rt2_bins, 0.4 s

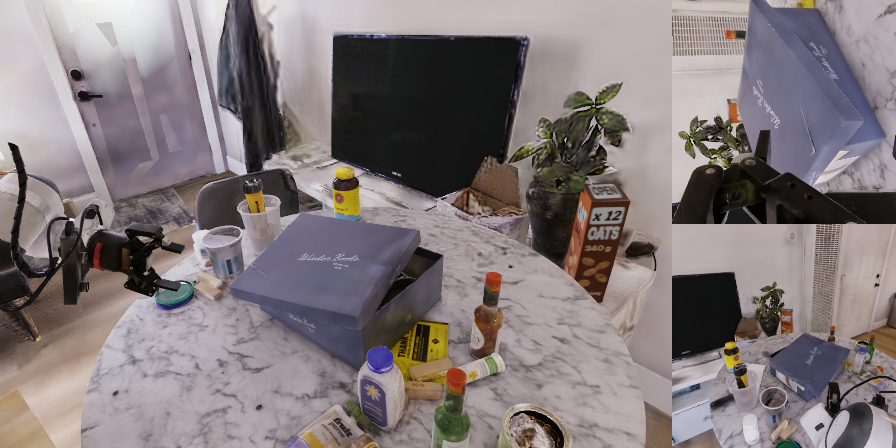R 433 227 164, 54 -78 -31, -20 24 -95, 88. Camera 147 -428 588, 66 58 -48, 63 -77 -7

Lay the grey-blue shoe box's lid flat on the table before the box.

0 125 134 121 127 125 133 1
